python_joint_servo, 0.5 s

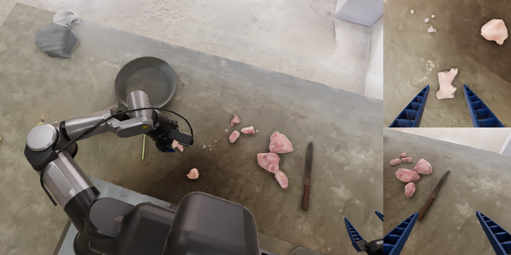R joints 43 -58 -68 -96 57 -80 30, 237 -513 159, 70 38 -60, 47 -88 -1, 101. L joints -56 74 -46 -120 -84 -72 -53, 317 152 30, 0 -38 -93, -100 3 -1, 60. Camera 135 25 931, 28 9 -96, 30 -95 0
right.servo_j([0.755, -1.008, -1.181, -1.683, 0.995, -1.403, 0.521])
right.gripper.move(0.101)
left.servo_j([-0.970, 1.299, -0.809, -2.087, -1.464, -1.259, -0.923])
left.gripper.move(0.060)

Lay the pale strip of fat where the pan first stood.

right.gripper.move(0.100)
left.servo_j([-0.972, 1.296, -0.870, -2.073, -1.480, -1.217, -0.909])
left.gripper.move(0.030)
